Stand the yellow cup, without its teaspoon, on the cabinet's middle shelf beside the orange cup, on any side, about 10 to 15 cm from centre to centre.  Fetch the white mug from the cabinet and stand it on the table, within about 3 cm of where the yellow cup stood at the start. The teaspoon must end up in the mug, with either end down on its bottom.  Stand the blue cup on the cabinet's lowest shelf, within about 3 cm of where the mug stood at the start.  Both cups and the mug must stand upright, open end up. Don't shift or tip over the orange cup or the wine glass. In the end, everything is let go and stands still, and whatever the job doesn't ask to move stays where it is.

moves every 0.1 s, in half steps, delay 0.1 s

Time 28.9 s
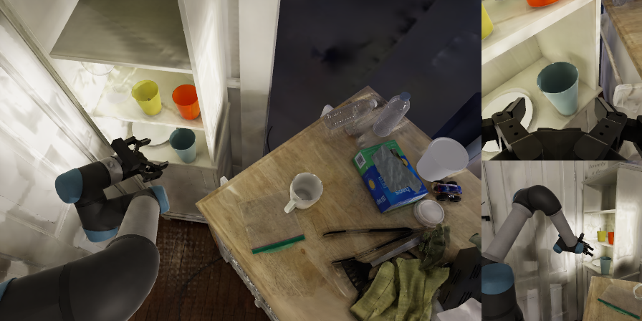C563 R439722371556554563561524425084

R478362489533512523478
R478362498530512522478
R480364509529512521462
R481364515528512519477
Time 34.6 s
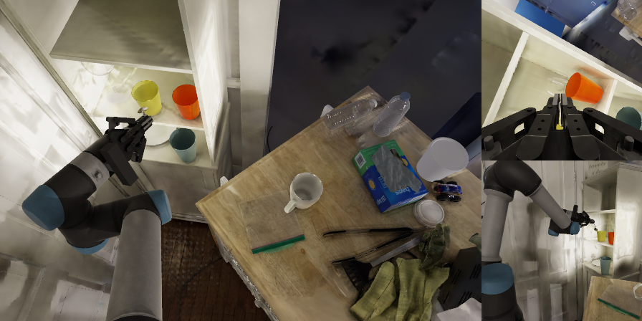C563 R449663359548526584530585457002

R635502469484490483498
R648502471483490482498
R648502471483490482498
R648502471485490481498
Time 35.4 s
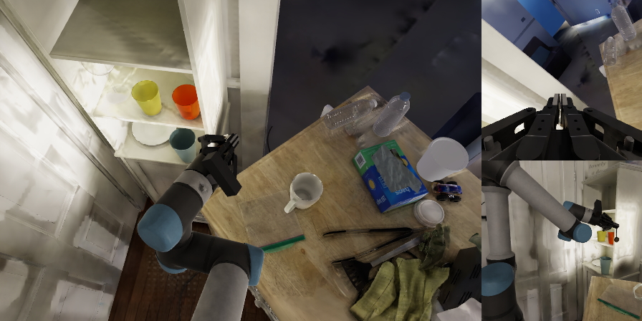C563 R501667348545534583553564445002

R647506469486492482498
R647508469487492484498
R646508472486492482498
R646512472482490480498
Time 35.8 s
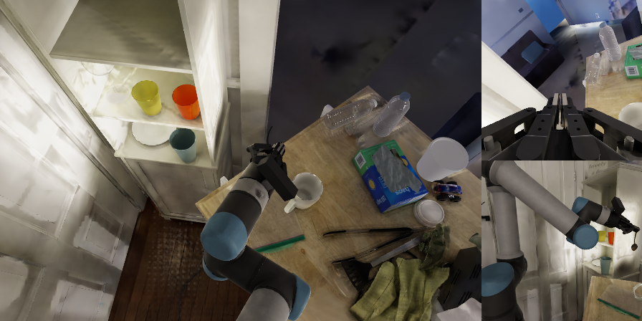C563 R528670343544538582563552442002

R645514475482488478498
R634520476476486472498
R623526480471484468498
R571528489471484468498
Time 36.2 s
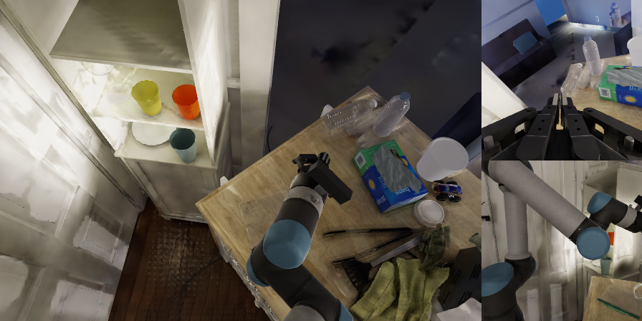C563 R554674338543543579574534442002

R529526498473484471498
R463526511476486472498
R432528516474486473498
R424522516482490480498
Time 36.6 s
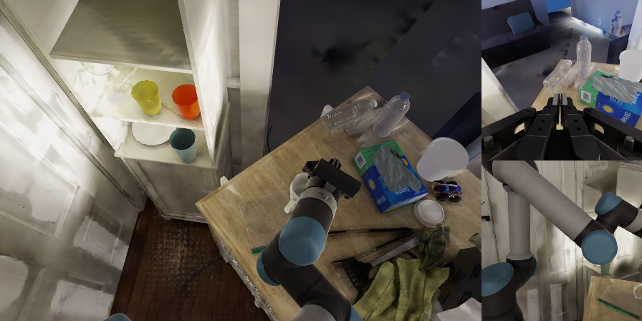C563 R557680338544549575583509445002

R445510511492494489498
R472500506
R486496503
R496496502
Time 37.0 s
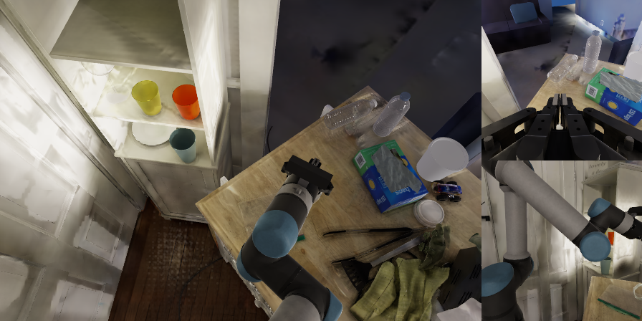C563 R549683339545550574585500448002

R496496502
R496494502
R496494502
R498494501
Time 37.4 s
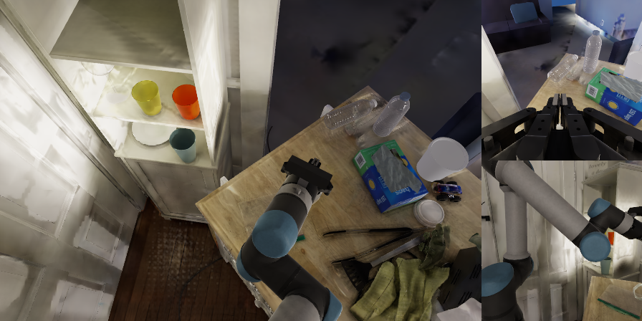C563 R548683340545550574585500448002

R498496501
hold
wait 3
R500512500
R500526500
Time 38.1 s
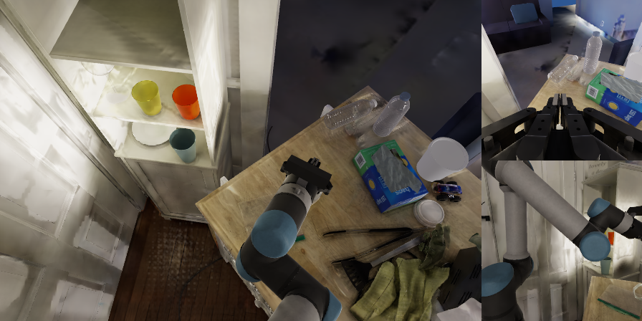C563 R548683340545550574586500448002

R500560500
R500582500
R500610500
R499620498
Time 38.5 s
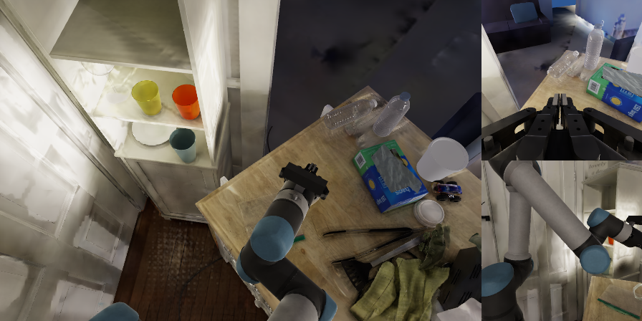C563 R548693340545549574586500448002

R499608498
R499586498
R499556498
R499544498
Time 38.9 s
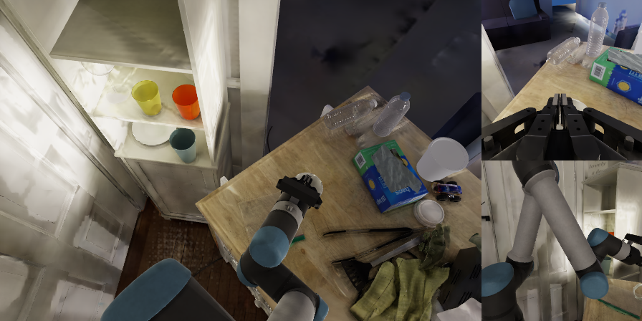C563 R548710340545549574586500448002

R499524498498500501526
R499514498498500501526
R499506498498500501525
R499506498498500501513
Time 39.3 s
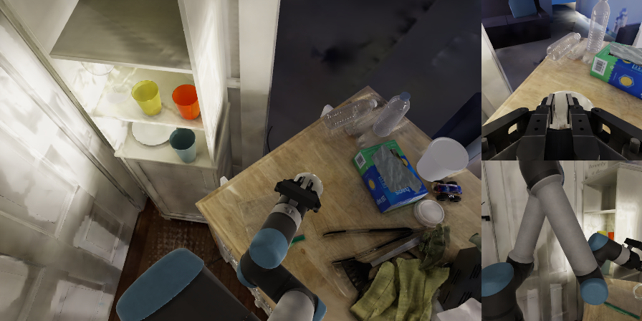C563 R548714340545549574585500448021

R499506498
R499504498
hold
hold
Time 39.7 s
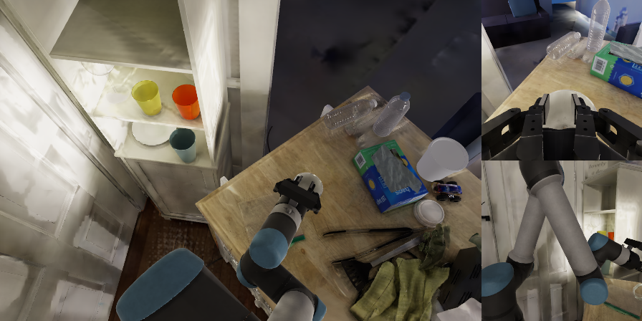C563 R548714340545550574585500448028

hold
R495486496
R494472492
R486438478500500500515
R480414467500500500515
R475398454500500500540
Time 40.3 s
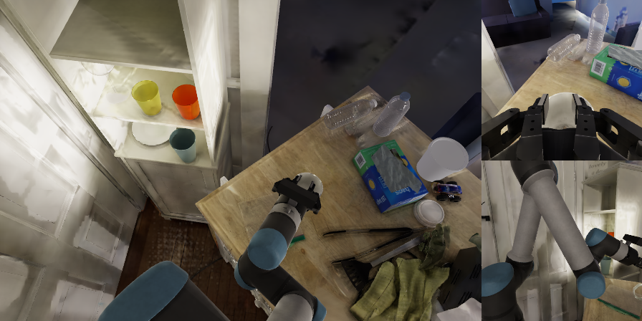C563 R546708337545551574586500448036

R474402451502500499531
R479426461502500499540
R485446472502500499528
R495476487500500500517
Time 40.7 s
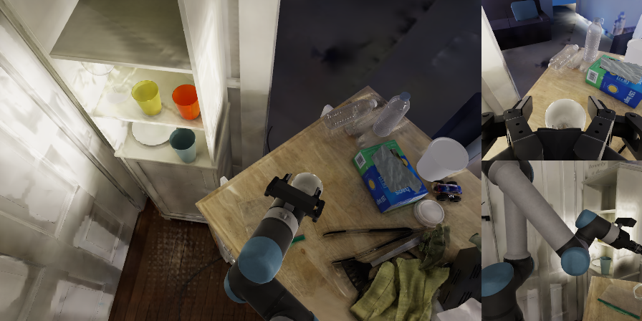C563 R542692330545550574586500448074

R501488493500500500505
hold
hold
hold
